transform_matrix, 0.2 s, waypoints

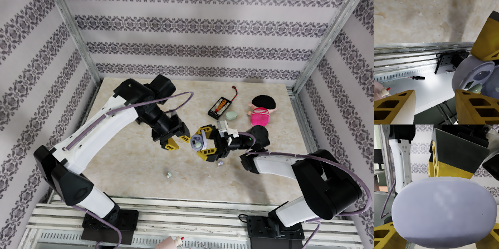R 204 -8 261, -17 98 11, 99 17 3, 58. L 195 48 275, -16 -57 -80, 31 -80 51, 34. Camera -122 17 837, 57 2 -82, 5 -100 1
right matrix: -0.008 0.986 -0.168 0.204 -0.110 0.166 0.980 -0.008 0.994 0.026 0.107 0.261; gripper: 0.058
left matrix: 0.937 0.307 -0.164 0.195 0.163 -0.804 -0.572 0.048 -0.307 0.510 -0.804 0.275; gripper: 0.034

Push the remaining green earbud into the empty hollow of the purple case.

right matrix: 0.008 0.985 -0.172 0.191 -0.100 0.172 0.980 -0.018 0.995 0.009 0.100 0.285; gripper: 0.051
left matrix: 0.988 -0.053 -0.143 0.190 -0.109 -0.901 -0.419 0.073 -0.107 0.430 -0.897 0.218
